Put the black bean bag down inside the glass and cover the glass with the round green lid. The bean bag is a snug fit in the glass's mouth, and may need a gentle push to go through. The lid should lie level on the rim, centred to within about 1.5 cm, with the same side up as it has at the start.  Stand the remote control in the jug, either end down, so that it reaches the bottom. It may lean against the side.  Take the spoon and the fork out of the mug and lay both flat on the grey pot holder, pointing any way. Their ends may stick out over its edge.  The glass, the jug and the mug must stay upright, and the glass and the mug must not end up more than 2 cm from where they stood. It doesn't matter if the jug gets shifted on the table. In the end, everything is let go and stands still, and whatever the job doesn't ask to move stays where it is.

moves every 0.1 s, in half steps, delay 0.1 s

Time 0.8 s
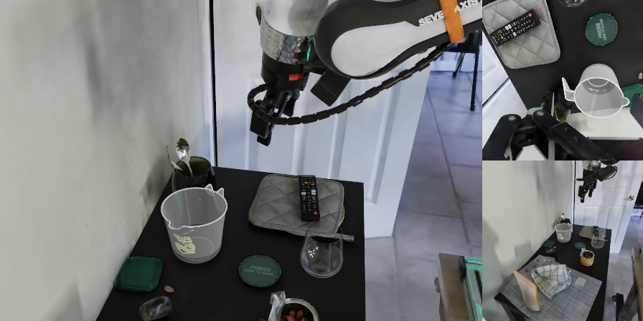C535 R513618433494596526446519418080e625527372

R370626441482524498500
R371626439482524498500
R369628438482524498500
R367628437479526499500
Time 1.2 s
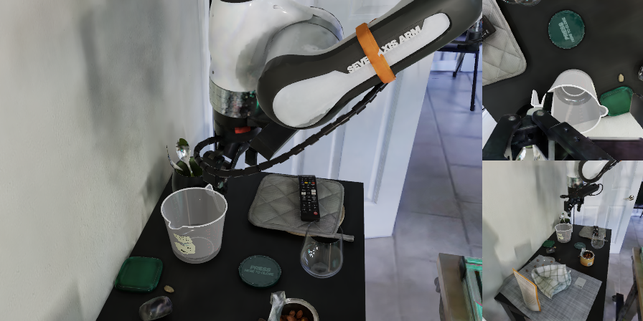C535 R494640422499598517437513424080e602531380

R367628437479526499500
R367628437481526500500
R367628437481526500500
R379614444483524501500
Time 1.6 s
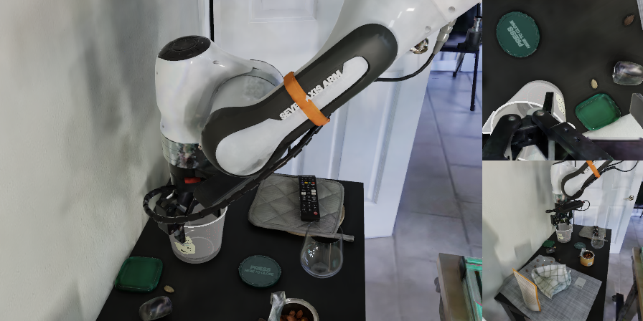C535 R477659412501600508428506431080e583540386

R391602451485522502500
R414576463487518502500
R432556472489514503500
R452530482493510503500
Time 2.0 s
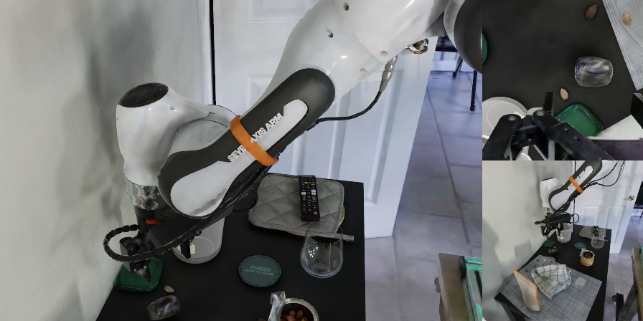C535 R465673406501600502423502436080e570549388

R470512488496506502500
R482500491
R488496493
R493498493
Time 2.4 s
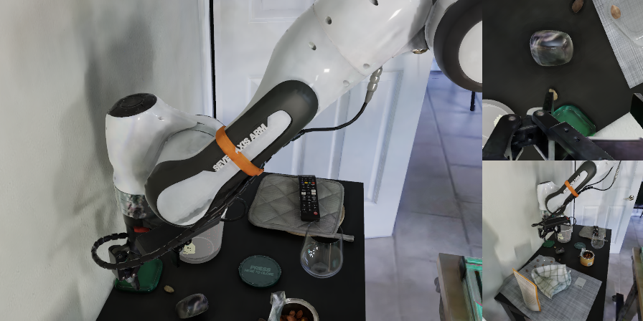C535 R462675406500600501422501437080e566553389

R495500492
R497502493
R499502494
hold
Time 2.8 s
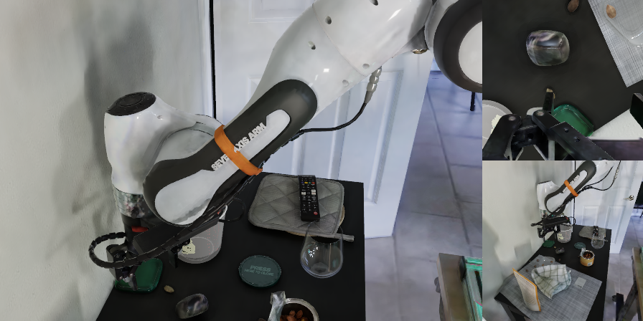C535 R461675405500600501421500438080e566553389

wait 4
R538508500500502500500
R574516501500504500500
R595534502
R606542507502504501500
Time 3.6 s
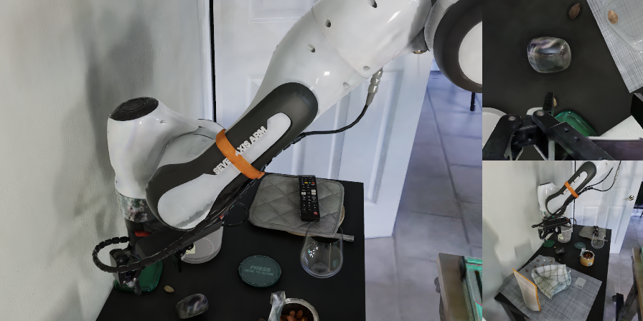C535 R464677404501600500421501439080e566552389

R587552507
R565556505
R542560505
R526564504
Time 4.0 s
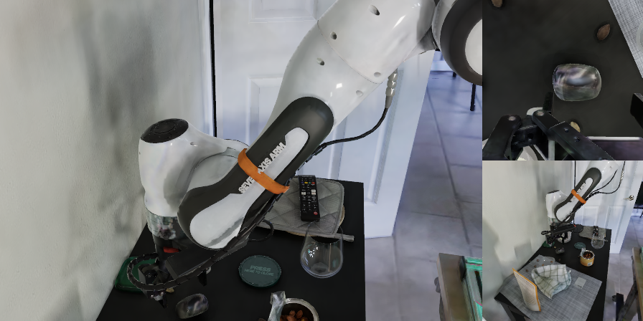C535 R474687404502600500420501440080e568551389

R515546507
R509530508
R506510509
R506500509
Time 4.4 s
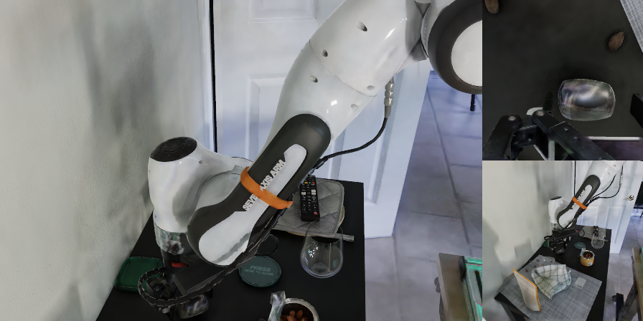C535 R476694404502600499419501441080e566553390

R505496508502500504460
R506496509502500504460
R507496507503500502460
R509496505502500501460
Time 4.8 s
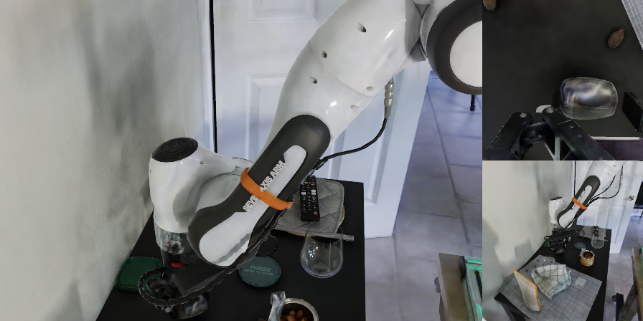C535 R476694405501600499419500441057e566554390

R510496504502498501460
R508494503502498501460
R508496503501500498460
R506496501501500498460
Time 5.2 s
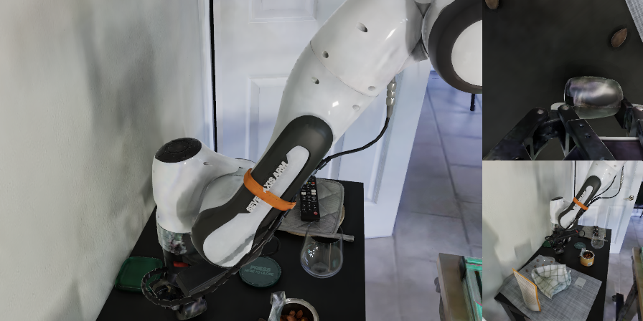C535 R477694405500600500419500441044e566553390

R502496501500500500460
hold
hold
hold
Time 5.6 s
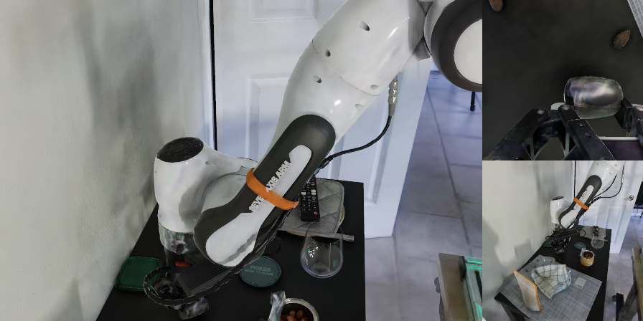C535 R477693405500600500419500441044e567552390

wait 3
R501464498
R501426498
R537398513
R576384526
R620400541
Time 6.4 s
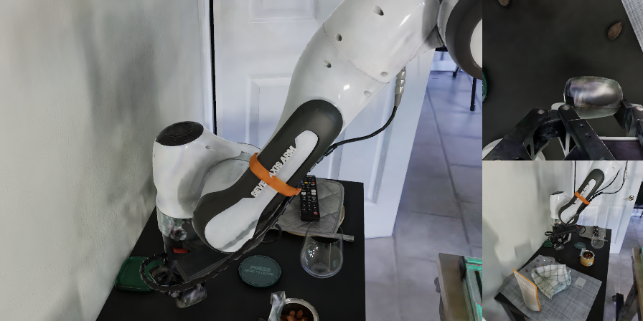C535 R478683408499600502419500441044e573547389

R649420548
R664438550495498497490
R666446547495498497490
R664448547
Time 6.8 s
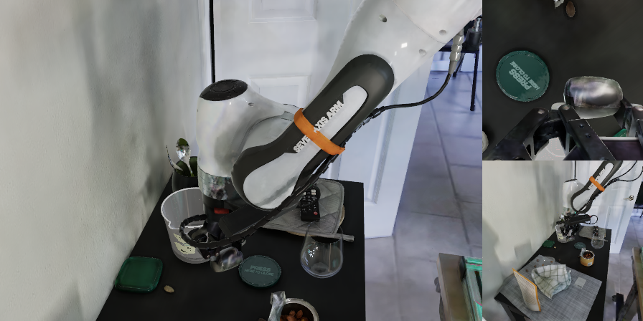C535 R499672418501600502419502442043e589536387

R658448549
R654446548
R653444550
R640444544495498504490
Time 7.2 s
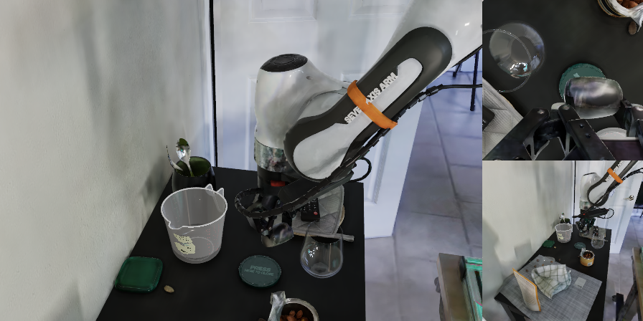C535 R523667428502600502419503442043e605530383

R628446540495498504490
R601454527495496504490
R576462519495496504490
R541472506498496503490
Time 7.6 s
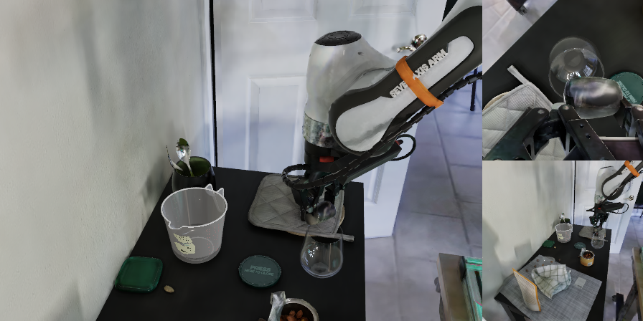C535 R539662435502600502419502442043e617527378

R516480501
R501486498
R496490500
R494490501
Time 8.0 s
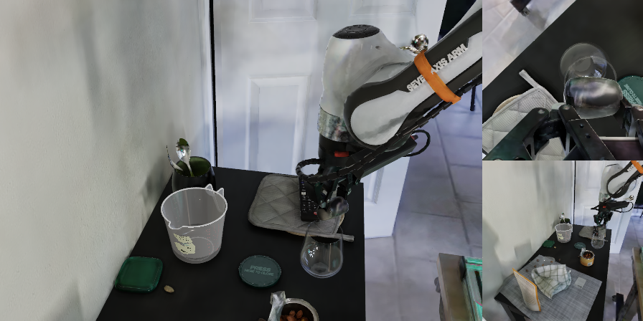C535 R544660435501600502419502442043e622527376

R494490501
R494490501
R493492503
R493494503
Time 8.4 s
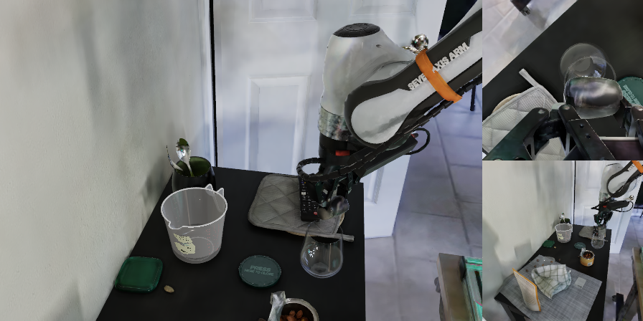C535 R544659435501600501420501440043e623527375

R493498503
hold
hold
R499504502
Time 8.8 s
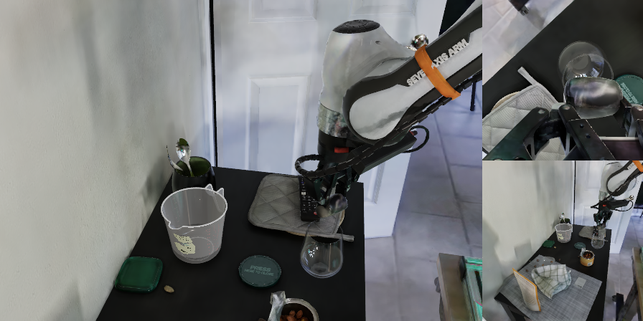C535 R543658435500600501420501441043e623527375

R500504500
R500504500
R500504500
R498504499
R497504501
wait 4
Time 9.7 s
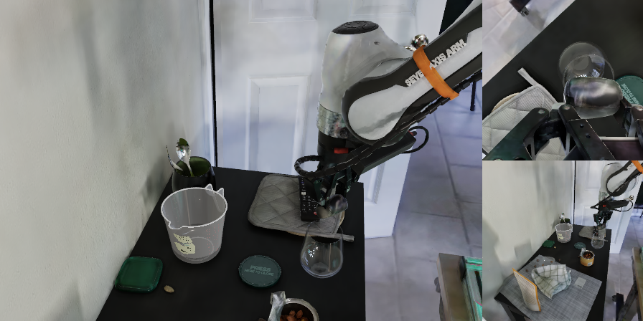C535 R543659435501600501419501441043e621527376

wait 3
R491522495
R483542489
R483558489
R486568492
R491568495
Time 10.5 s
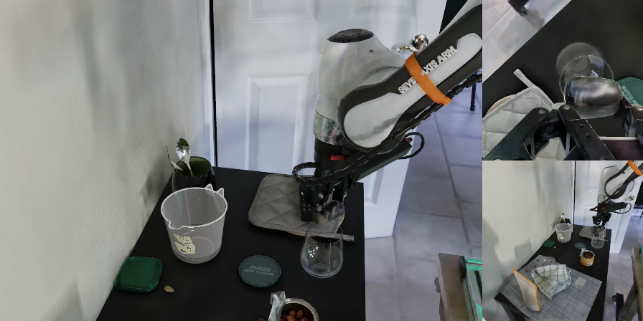C535 R542663435501600500420501440043e618527378

R494568494
R497548493
R498528492
R498512492501502503526
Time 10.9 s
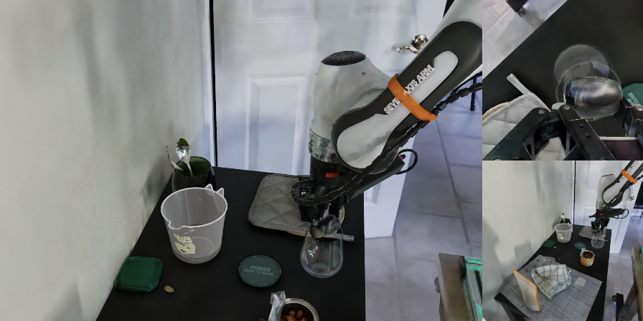C535 R541672435502600500420501440043e612529383

R498502492501502503526
R498502492502502504526
R498502492502500504518
R500502493501500503509
